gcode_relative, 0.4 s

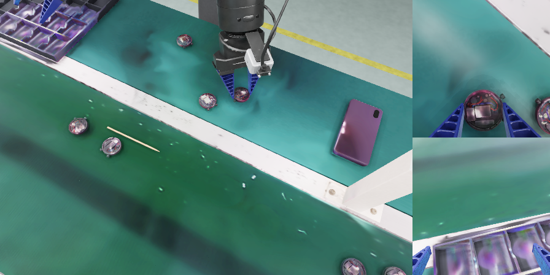R 439 -218 99, 81 13 -57, 15 -99 -1, 103. L 184 271 26, 19 38 -91, 89 -45 0, 41. Camera 500 492 535, -31 -33 -89, -74 67 1

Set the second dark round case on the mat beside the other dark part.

T2 G91 G1 X-4.3 Y-7.0 Z-5.0 A0.0 B0.0 C0.0 S28.4
